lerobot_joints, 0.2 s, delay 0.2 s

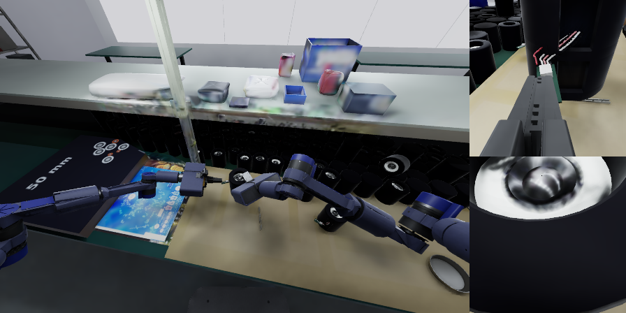R joints -25 79 30 -105 25 82 38, 540 -26 197, 56 35 -75, 53 -85 0, 81. L joints 7 61 13 -66 -6 -46 -59, 586 80 175, 5 -98 -18, -100 -5 3, 0. Base. Camera 177 -2 731, 70 2 -71, 1 -100 -2
{"right_j1.pos": -24.7, "right_j2.pos": 78.8, "right_j3.pos": 29.6, "right_j4.pos": -104.9, "right_j5.pos": 24.8, "right_j6.pos": 82.0, "right_j7.pos": 38.2, "right_grip.pos": 99, "left_j1.pos": 6.6, "left_j2.pos": 61.2, "left_j3.pos": 13.4, "left_j4.pos": -66.3, "left_j5.pos": -5.6, "left_j6.pos": -45.7, "left_j7.pos": -58.7, "left_grip.pos": 0, "forward.pos": 0.0, "left.pos": 0.0, "turn_left.pos": 0.0}

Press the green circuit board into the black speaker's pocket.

{"right_j1.pos": -24.7, "right_j2.pos": 78.8, "right_j3.pos": 29.6, "right_j4.pos": -104.9, "right_j5.pos": 24.9, "right_j6.pos": 81.9, "right_j7.pos": 38.1, "right_grip.pos": 50, "left_j1.pos": 8.3, "left_j2.pos": 61.5, "left_j3.pos": 13.1, "left_j4.pos": -66.8, "left_j5.pos": -5.7, "left_j6.pos": -44.6, "left_j7.pos": -57.2, "left_grip.pos": 0, "forward.pos": 0.0, "left.pos": 0.0, "turn_left.pos": 0.0}
